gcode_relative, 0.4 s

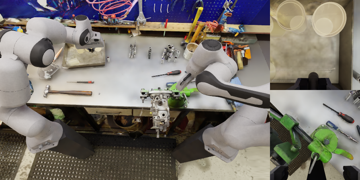R 226 -285 320, 0 3 -100, 71 -70 -2, 78. L 593 326 116, -1 0 -100, 16 -99 -1, 12. Camera -218 -17 1077, 45 1 -89, 3 -100 1

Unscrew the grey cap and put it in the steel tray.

T1 G91 G1 X0.0 Y0.0 Z0.0 A0.0 B0.0 C0.0 S77.7
T2 G91 G1 X-3.5 Y4.2 Z-36.9 A0.0 B-0.1 C-0.2 S0.0
